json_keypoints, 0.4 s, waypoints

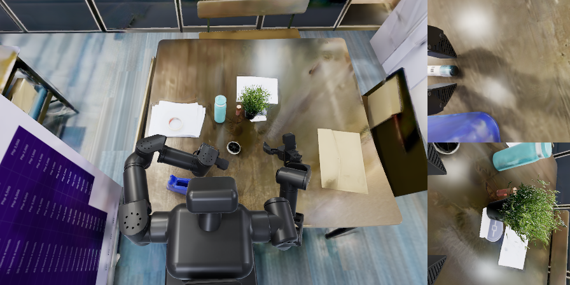R 479 -352 142, 79 19 -59, 25 -97 2, 108. L 360 62 22, 7 30 -95, -93 36 5, 38. Camera -106 0 1255, 46 -2 -89, -3 -100 1
{"right": {"points": [384.8, -374.7, 212.6, 463.0, -289.8, 140.7, 495.5, -413.4, 143.9]}, "left": {"points": [351.6, 26.6, 136.5, 332.7, 72.5, 23.5, 386.4, 51.5, 20.7]}}

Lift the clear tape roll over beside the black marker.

{"left": {"points": [349.5, 18.5, 199.8, 321.1, 68.3, 87.1, 395.3, 38.9, 83.7]}}
